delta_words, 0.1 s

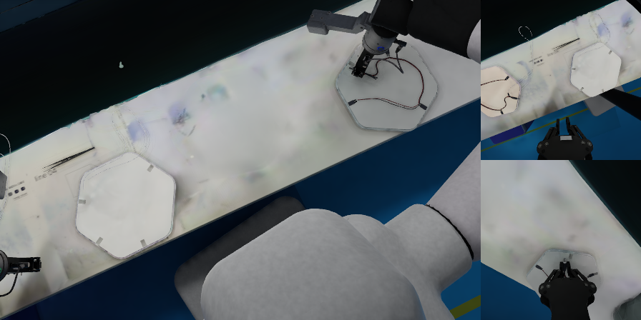R 272 1058 448, 0 100 -1, 42 1 91, 9. L -400 940 0, 0 100 -1, 100 0 7, 17. Camera 1093, 0 98 21, 100 0 0

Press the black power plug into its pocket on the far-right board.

R left 6 up 13 away 19 cw 8 close 9 L right 0 tipaway 0 open 1
